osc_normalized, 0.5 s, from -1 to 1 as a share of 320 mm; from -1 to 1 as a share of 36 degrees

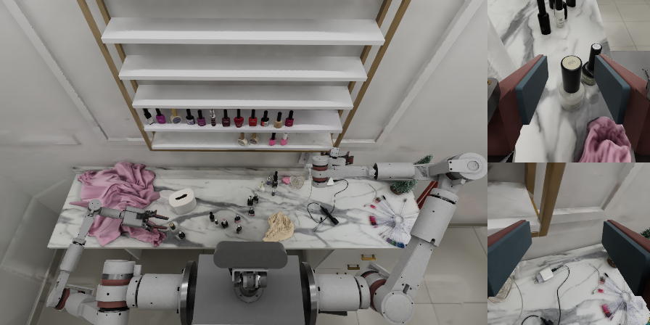R 527 -379 466, 72 -49 -49, -39 -87 30, 59. L 359 393 107, 1 -86 -51, -100 0 0, 40. Camera -114 18 1359, 55 0 -83, 0 -100 1

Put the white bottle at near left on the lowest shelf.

[0.000, 0.000, 0.000, 0.000, 0.000, 0.000, -0.52, 0.003, -0.030, -0.085, 0.000, 0.000, 0.000, -0.02]
